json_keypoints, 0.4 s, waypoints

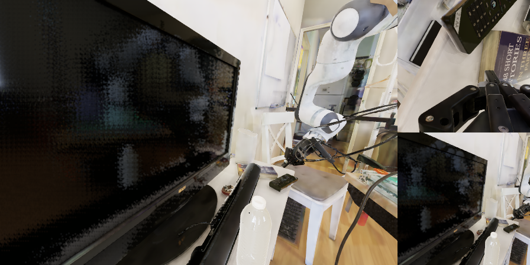R 458 248 56, -17 64 -75, -17 73 67, 0. Camera -347 527 403, 94 22 -24, 24 -97 3
{"arm": {"points": [479.2, 170.5, 146.0, 460.2, 240.3, 49.7, 456.8, 254.9, 63.0]}}

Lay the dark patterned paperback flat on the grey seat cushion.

{"arm": {"points": [455.3, 206.6, 119.9, 451.7, 279.2, 22.4, 449.6, 306.3, 50.4]}}
